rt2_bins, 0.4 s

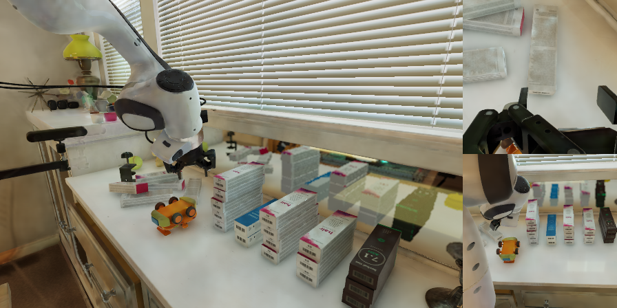R 603 153 112, 37 47 -81, 82 -57 5, 74. Camera 215 -469 388, 63 72 -28, 75 -66 -2

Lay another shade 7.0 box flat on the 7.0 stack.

0 127 135 120 129 128 124 40
